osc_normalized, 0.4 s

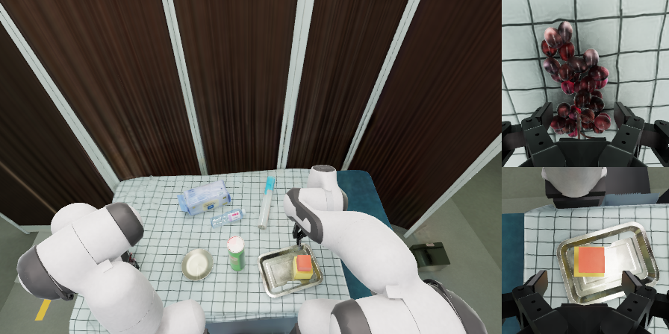R 280 -237 219, -34 2 -94, 6 100 0, 85. L 279 518 34, -12 3 -99, -15 -99 -1, 70. Camera -114 8 1139, 65 -3 -76, -6 -100 0

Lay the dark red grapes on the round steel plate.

[0.000, 0.000, 0.000, 0.000, 0.000, 0.000, -1.00, 0.001, -0.003, 0.002, -0.001, -0.003, 0.000, -0.60]
